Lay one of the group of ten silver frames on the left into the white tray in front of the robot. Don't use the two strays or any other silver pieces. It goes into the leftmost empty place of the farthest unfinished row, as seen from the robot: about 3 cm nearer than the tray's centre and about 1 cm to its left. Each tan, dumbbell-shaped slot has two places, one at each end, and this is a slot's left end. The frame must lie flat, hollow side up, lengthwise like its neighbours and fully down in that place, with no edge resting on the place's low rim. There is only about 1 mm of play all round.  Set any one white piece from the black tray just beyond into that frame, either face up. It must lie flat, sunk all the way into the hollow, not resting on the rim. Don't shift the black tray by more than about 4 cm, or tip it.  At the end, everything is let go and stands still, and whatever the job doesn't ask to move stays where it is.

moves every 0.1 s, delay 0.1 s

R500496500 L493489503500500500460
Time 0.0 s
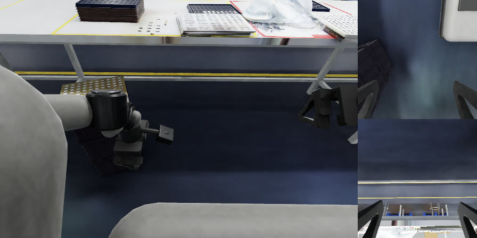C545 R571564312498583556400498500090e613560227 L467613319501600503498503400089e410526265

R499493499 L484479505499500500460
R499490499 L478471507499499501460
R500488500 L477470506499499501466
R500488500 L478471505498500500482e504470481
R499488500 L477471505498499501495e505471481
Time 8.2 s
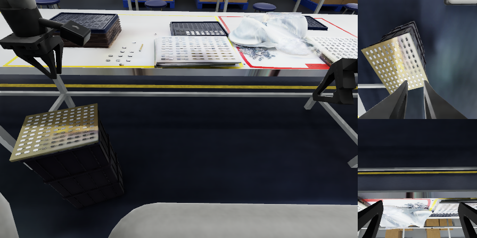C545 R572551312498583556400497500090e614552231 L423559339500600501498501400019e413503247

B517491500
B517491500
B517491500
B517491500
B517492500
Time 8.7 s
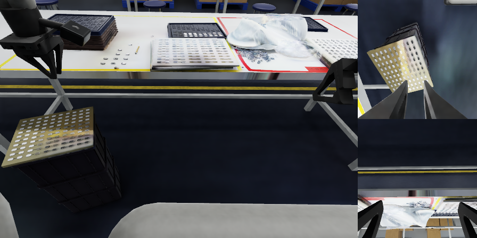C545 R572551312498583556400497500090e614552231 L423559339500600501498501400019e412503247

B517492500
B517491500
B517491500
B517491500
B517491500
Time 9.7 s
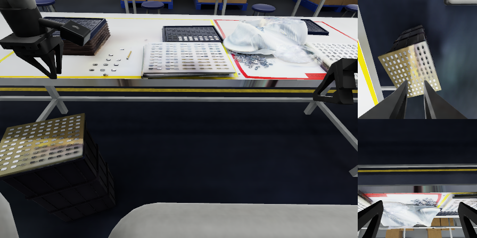C545 R572551312498583556400497500090e614552231 L423559339500600501498501400019e413503247

B517491500
B517491500
B517491500
B517491500
B517491500
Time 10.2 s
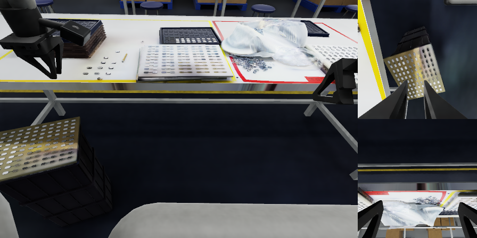C545 R572551312498583556400497500090e614552231 L423559339500600501498501400019e413503247

B517491500
B517491500
B517491500
B517492500
B517492500
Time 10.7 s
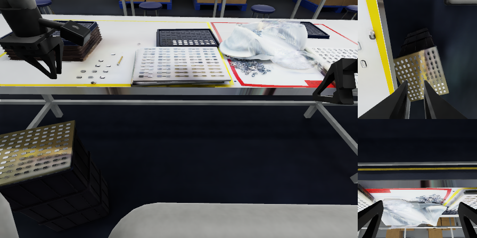C545 R572551312498583556400497500090e614552231 L423559339500600501498501400019e413503247

B517491500
B517491500
B517491500
B518491500
B517491500
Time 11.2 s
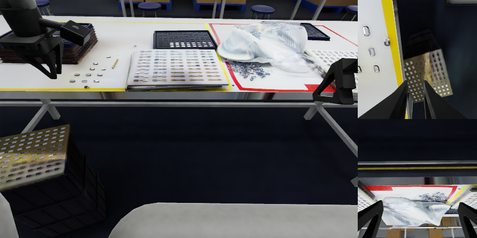C545 R572551312498583556400497500090e614552231 L423559339500600501498501400019e413503247

B517491500
B517491500
B517491500
B517491500
B517491500
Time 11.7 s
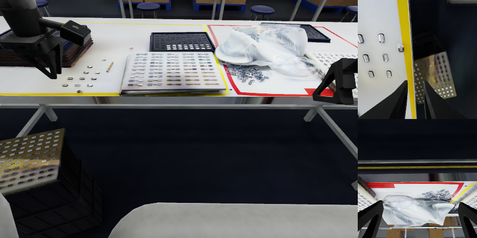C545 R572551312498583556400497500090e614552231 L423559339500600501498501400019e413503247

B517491500
B517491500
B517491500
B517491500
B517491500
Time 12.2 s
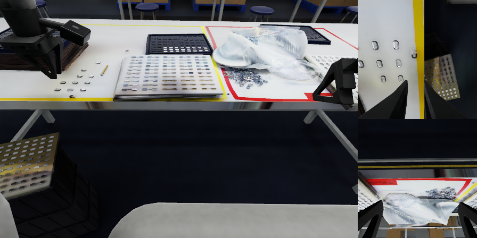C545 R572551312498583556400497500090e614552231 L423559339500600501498501400019e413503247

B517491500
B517491500
B517492500
B517492500
B517491500
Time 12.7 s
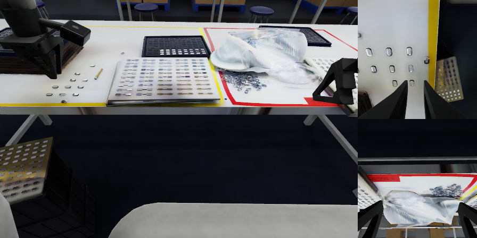C545 R572551312498583556400497500090e614552231 L423559339500600501498501400019e413503247

B517491500
B517491500
B518491500
B518491500
B517491500
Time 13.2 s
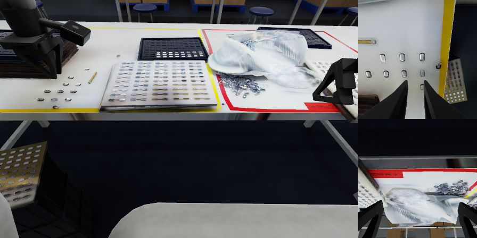C545 R572551312498583556400497500090e614552231 L423559339500600501498501400019e412503247

B517491500
B512493500
B508496500
hold
hold
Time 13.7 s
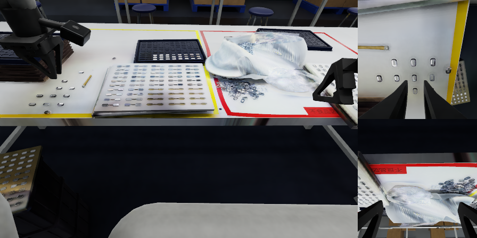C545 R572551312498583556400497500090e614552231 L423559339500600501498501400019e412503247

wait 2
L498509501
L496518502500499499500
L496519502
L496516502500498500500
L497511504
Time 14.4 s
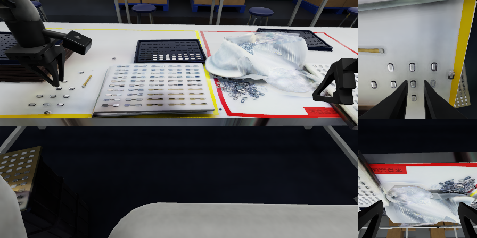C545 R572551312498583556400497500090e614552231 L423565338501600500499500400019e412504248

L497511504
L496510503
L497508502
L497506503501499500500
L497504502
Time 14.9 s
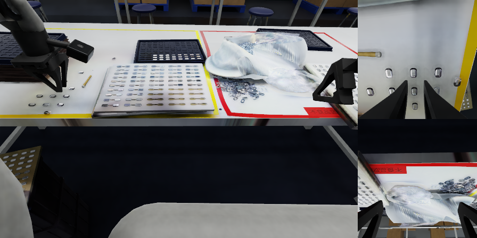C545 R572551312498583556400497500090e614552231 L422569339501600500499500400019e412505249

L498504502
L499505502
L499506502
L499504502
L499502502
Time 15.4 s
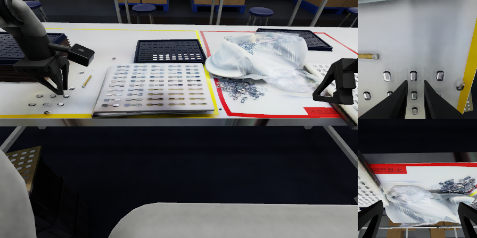C545 R572551312498583556400497500090e614552231 L422572339502600500500500400019e412505250

L499500502
L499500502
L499500502
L499500502
hold
hold
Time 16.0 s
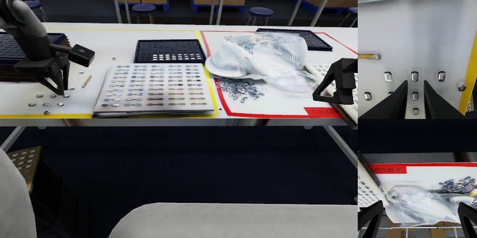C545 R572551312498583556400497500090e614552231 L421572340501600500500501400019e412505250

hold
L499503500
L499506500
L499506500
L499504501
L499504501
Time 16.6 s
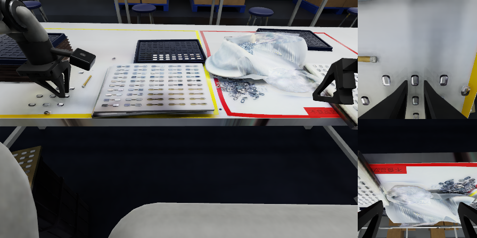C545 R572551312498583556400497500090e614552231 L421574340501600501500501400019e411506250

L498503500
L499503500
L499502501
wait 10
L499501500500499500489
L499501500500499500489
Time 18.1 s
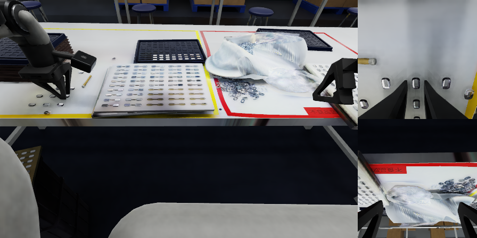C545 R572551312498583556400497500090e614552231 L421576340501600501500501400017e411506251

L500502499500500500494
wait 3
L500498499
L500495498
L500490499
L500484499
L500486499
L499488500
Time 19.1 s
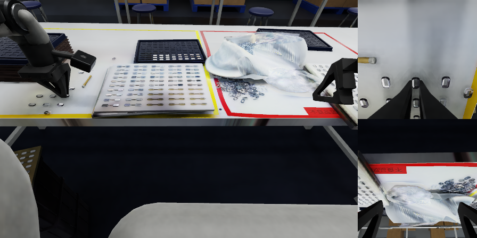C545 R572551312498583556400497500089e614552231 L421574340501600501500501400009e411506250

L499493499
L499494498
L500494498
L500494498
L501494499
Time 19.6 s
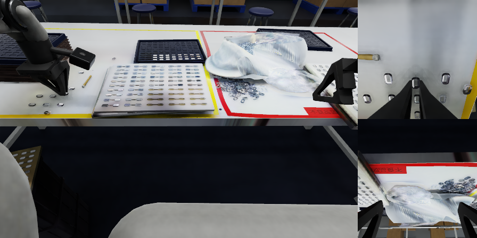C545 R572551312498583556400497500089e614552231 L421574340501600501500501400009e411506250

L500496499
L500497500
hold
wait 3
L509490500
L518480500500499500500
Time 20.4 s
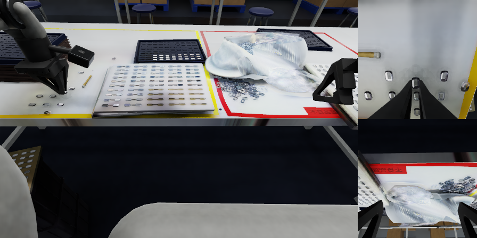C545 R572551312498583556400497500089e614552231 L421572340501600500501500400009e412505250

L529478502
L536483503
L537489501
L536493501500500500500
L537497501
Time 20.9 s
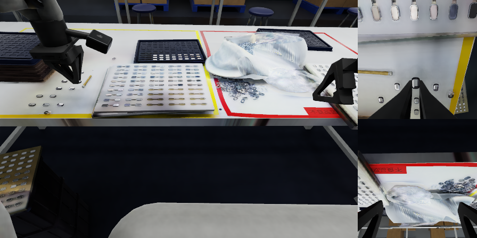C545 R572551312498583556400497500089e614552231 L436563340501600502503502400009e413504253

L539500500
L539501499
L539500500499500500500
L538501500
L539502500e513494519
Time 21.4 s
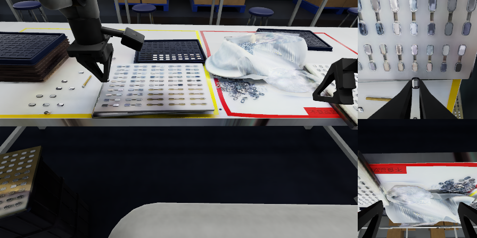C545 R572551312498583556400497500089e614552231 L453563340501600502504501400009e416504259

L539503499e515493519
L535499504502500501500
L521497505503500501500
L518502503
L517504502
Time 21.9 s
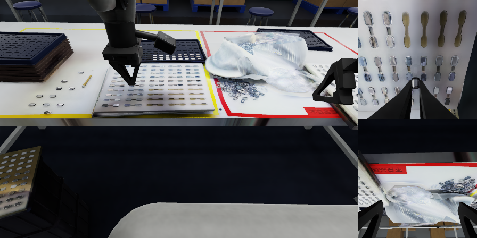C545 R571551312498583556400497500089e614552231 L468564339501600500503500400009e421502267

L519505501
L515504501
L509503501e507495505
L506504503e506496504
L504503506
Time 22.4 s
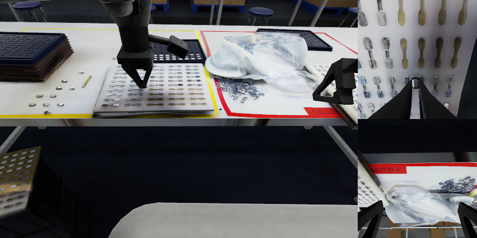C545 R571551312498583556400497500089e614552231 L474567339501600499504499400009e423502271

L504503507
L504504506
L502504506
L502505505
L502506505
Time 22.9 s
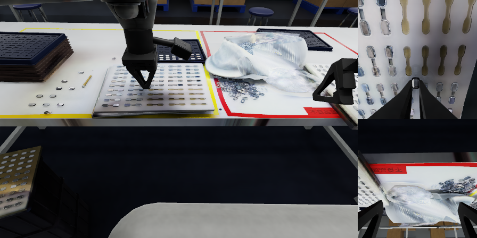C545 R571551312498583556400497500089e614552231 L476567340501600500502500400009e425502273

L502504505
L500502504
L499501504
L499501504
L499501504
L499501503
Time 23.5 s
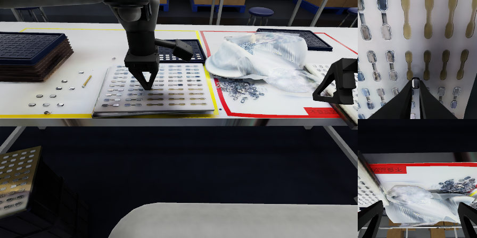C545 R571551312498583556400497500089e614552231 L477569341501600500503500400009e425503274

L499501502
hold
hold
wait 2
L501500502
L502502503
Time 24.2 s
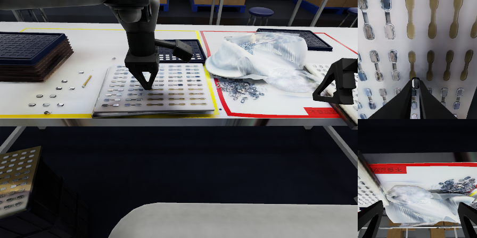C545 R571551312498583556400497500089e614552231 L477569341501600501503501400009e425503274

L503503503
L503503502
L502501501
hold
hold
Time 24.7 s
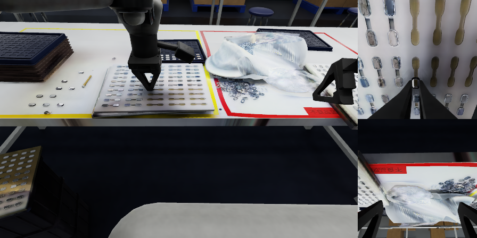C545 R571551312498583556400497500089e614552231 L478570342501600501503501400009e426504276

hold
L500499500500499500513
L500499500500499500513
L500499500500500500508
hold
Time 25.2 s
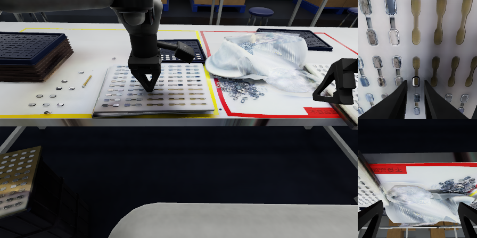C545 R571551312498583556400497500089e614552231 L478570342500600501504501400021e426504276

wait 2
L500496500
L500492500
L500485499
L501478499
L501483500
L500493499
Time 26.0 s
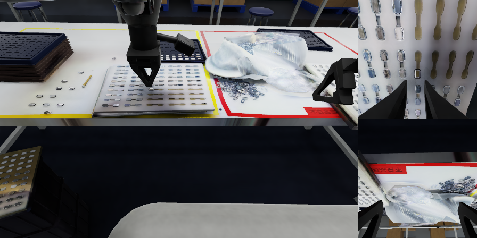C545 R571551312498583556400497500089e614552231 L478564343500600502504502400021e426502275

L500499498
L500499497
L500499497
L501499497
L501499498
hold
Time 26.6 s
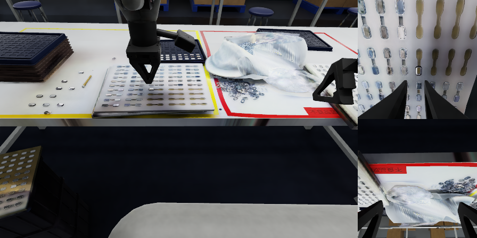C545 R571551312498583556400497500089e614552231 L478564343500600502504502400021e427502275

hold
hold
L499499512500499500493
L498498525500499500493
L498497535
L501499535500499500500
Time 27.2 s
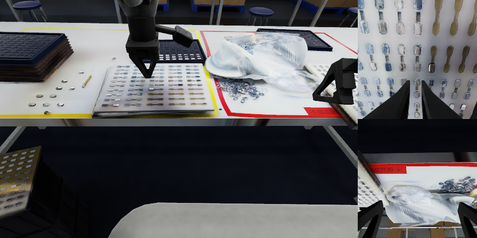C545 R571551312498583556400497500089e614552231 L476563351500600502505502400014e430503279

L501501533
L501501533e520501518
L501501534e523500518
L501500532500499500500
L503499533
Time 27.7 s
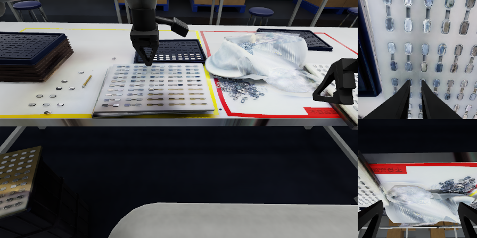C545 R571551312498583556400497500089e614552231 L475564367500600501507501400014e437505287

L503502533500499500500
L501507528
L503506518e520502511
L503506514e518499507
L502505514
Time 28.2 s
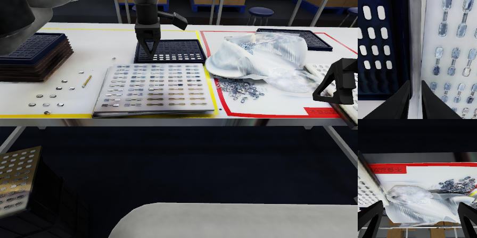C545 R571551312498583556400497500089e614552231 L475566380500600499509499400014e447509295

L503504515502499499500
L502504512
L500506509
L500505507e511499503
L501504506e511497502
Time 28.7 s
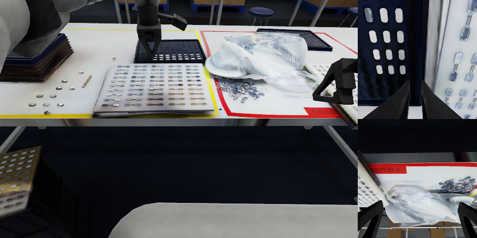C545 R571551312498583556400497500089e614552231 L475568385501600500510499400014e452510298

L502503506
L504501506
L503502506
L500502506
L500502505
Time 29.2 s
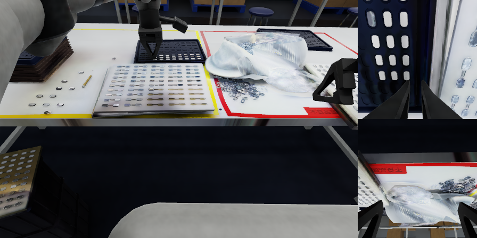C545 R571551312498583556400497500089e614552231 L476570386501600500509499400014e455510299

L500501503
L500500503
L500499503
L500499503
hold
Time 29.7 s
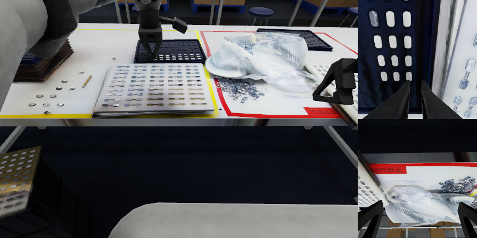C545 R571551312498583556400497500089e614552231 L476571387501600500509500400014e456511299

hold
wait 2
L500501502
L501503503
L501505503
L502505503
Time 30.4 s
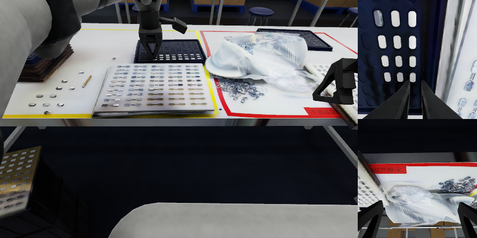C545 R571551312498583556400497500089e614552231 L476572388501600501510501400014e457512300

L501504503
L501502502
Le507496500
Le506496499
hold
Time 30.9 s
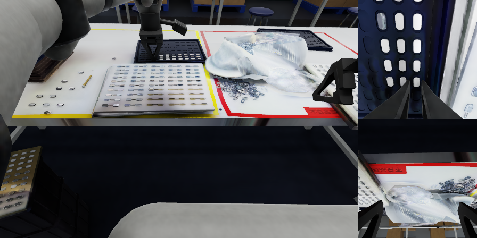C545 R571551312498583556400497500089e614552231 L476573389501600501510501400014e459512300

hold
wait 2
L501500499500500500494
L501500499500500500494
hold
hold
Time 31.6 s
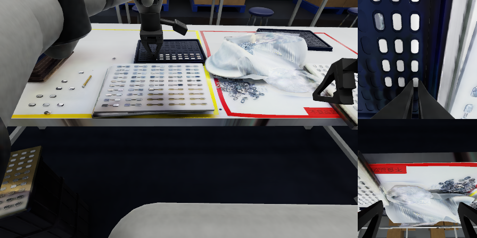C545 R571551312498583556400497500089e614552231 L476573389501600501510501400006e459512300

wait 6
L500496500
L500494500
L499488500
L500482500
L500485500
L500489501
L499494500
L499495500
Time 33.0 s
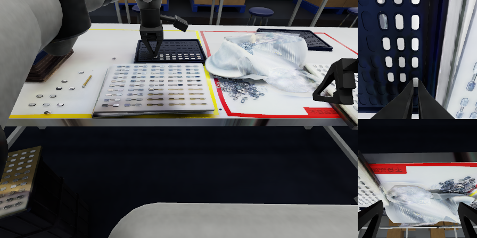C545 R571551312498583556400497500089e614552231 L476570389501600501510501400006e460511300

L499495500
L499495500
L499495501
L500496500
L501497500
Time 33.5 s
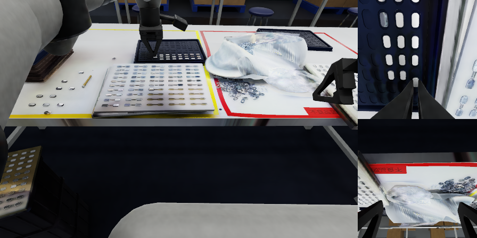C545 R571551312498583556400497500089e614552231 L476570389501600501510501400006e459510300

hold
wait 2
L501492490
L501486479500501501500
L499484472
L495487469502500500500
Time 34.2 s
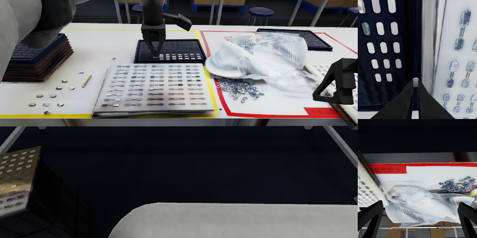C545 R571551312498583556400497500089e614552231 L479566381500600499507499400006e454506295

L495492470
L495495470
L497496468501499500500
L497497469
L497497469502500500500
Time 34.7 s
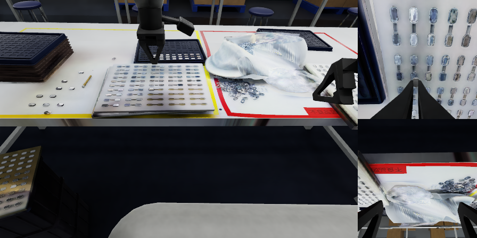C545 R571551312498583556400497500089e614552231 L479565366501600499505499400006e444499286

L497498469
L497499471
L497498483501499500500
L497500487
L498502485
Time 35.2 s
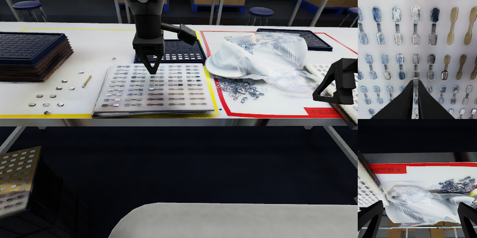C545 R571551312498583556400497500089e614552231 L479564352501600500504500400006e438494277

L499503484
L498500489501500500500
L497499495
L497502497
L498505496
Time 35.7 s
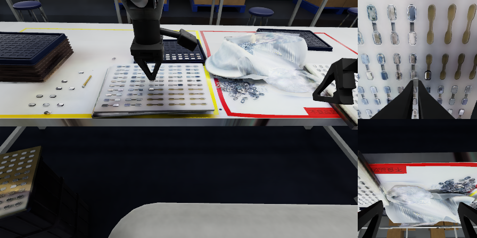C545 R571551312498583556400497500089e614552231 L479565347500600500503500400006e436493274

L498506495
L497505497
L496505497
L497506496
L497505496
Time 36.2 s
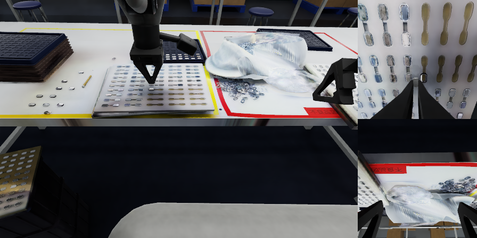C545 R571551312498583556400497500089e614552231 L479567345500600501503501400006e435493273

L498503498
L498502500
L498501500
L498502500
L498502500
L498501500
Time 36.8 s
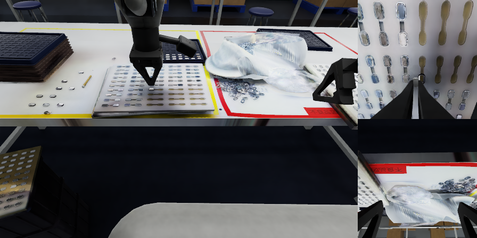C545 R571551312498583556400497500089e614552231 L479568344500600501503501400006e435493272

hold
hold
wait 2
L500501498
L499502497
L499503496
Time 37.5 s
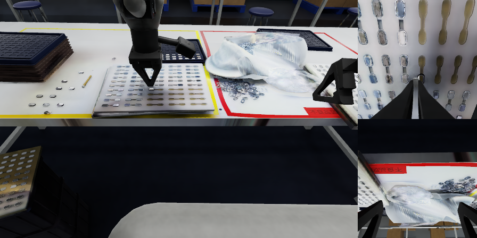C545 R571551312498583556400497500089e614552231 L478569343500600501503501400006e434494272

L498503496
L499502497
hold
hold
hold
